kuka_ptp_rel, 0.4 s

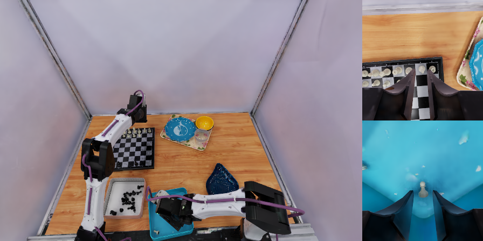R joints 76 93 49 -28 7 21, 79 -18 23, 19 26 -95, 81 -59 0, 32. L joints -15 132 118 -28 -9 -8, 593 176 133, 74 -3 -67, -4 -100 0, 20. Camera -108 -16 886, 67 -4 -74, -4 -100 1

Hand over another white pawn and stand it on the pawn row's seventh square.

R: PTP_REL {A1 0.02, A2 0.07, A3 -0.54, A4 0.55, A5 0.01, A6 0.04}
R: GRIP(30.7)
L: GRIP(19.7)
